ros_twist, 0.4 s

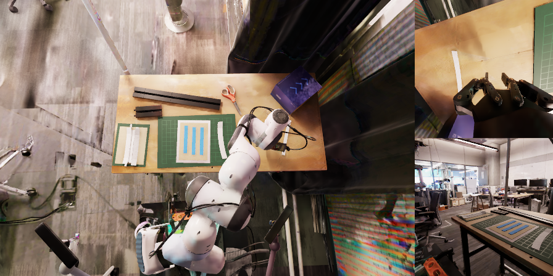R 530 -379 62, 1 -1 -100, 26 97 -1, 37. Camera 225 -60 1308, 24 -1 -97, -3 -100 0

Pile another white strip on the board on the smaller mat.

twist: {linear: {x: 0.002, y: -0.120, z: -0.002}, angular: {x: -0.01, y: -0.01, z: -0.03}}
gripper: {position: 0.037}
